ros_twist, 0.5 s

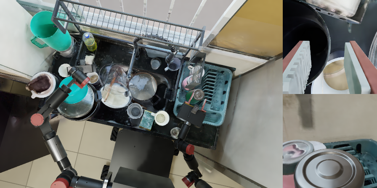R 559 -208 209, 97 -23 -10, -23 -97 0, 70. L 590 486 160, 26 9 -96, 33 -94 0, 24. Camera 365 88 1422, 12 3 -99, 22 -97 0

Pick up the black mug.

right_twist: {linear: {x: 0.004, y: -0.008, z: 0.005}, angular: {x: -0.04, y: -0.10, z: 0.04}}
right_gripper: {position: 0.070}
left_twist: {linear: {x: 0.002, y: -0.001, z: -0.009}, angular: {x: 0.00, y: 0.00, z: -0.01}}
left_gripper: {position: 0.024}
